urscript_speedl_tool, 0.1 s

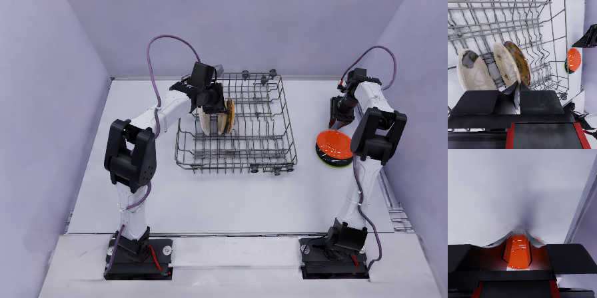R 469 839 607, 3 98 21, 99 0 -16, 30. L 6 713 578, 47 71 51, 88 -42 -23, 5. Camera 858, 1 86 50, 100 -1 0

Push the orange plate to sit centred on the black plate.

speedl(in_tool([-0.005, -0.002, 0.006, 0.00, 0.00, 0.00]), a=5) # right
rq_move(163) # right
speedl(in_tool([0.000, 0.000, 0.000, 0.00, 0.00, 0.00]), a=5) # left
rq_move(255) # left
